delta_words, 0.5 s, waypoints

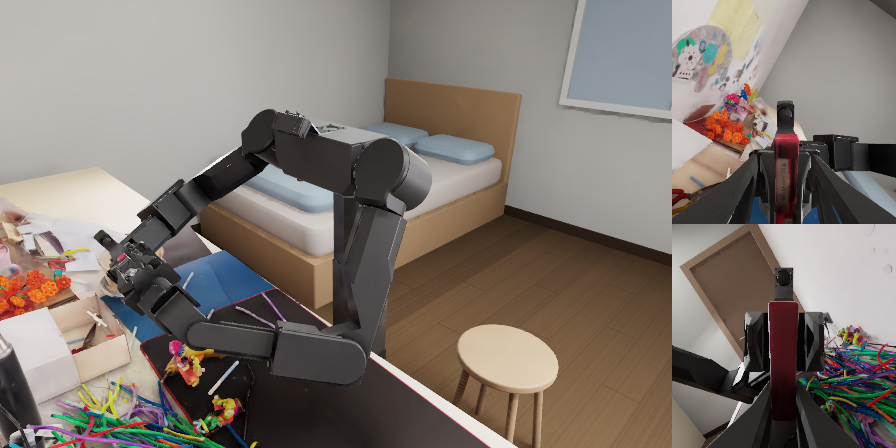R -402 496 843, 53 -22 -82, -66 50 -56, 16. L -411 461 821, -73 -22 64, 65 -50 57, 41. Camera 730, 0 41 91, 100 0 0

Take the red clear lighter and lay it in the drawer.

R left 5 down 1 away 7 tipaway 0 close 16 L right 7 down 1 near 9 open 1
